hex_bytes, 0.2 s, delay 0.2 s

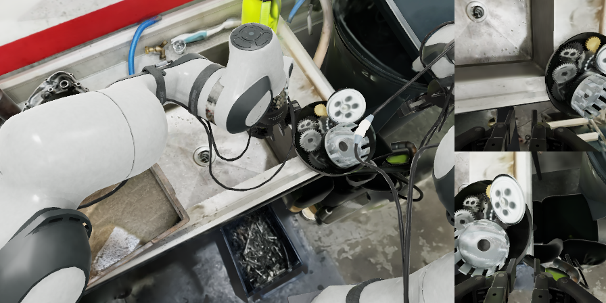R 470 823 473, -23 96 16, 91 16 39, 25. L 122 791 392, 24 97 -1, 90 -22 39, 24. Camera 1015, 0 92 40, 100 0 0

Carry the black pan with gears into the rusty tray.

8018078DB82E8397FABF77FF832953800800800C5B
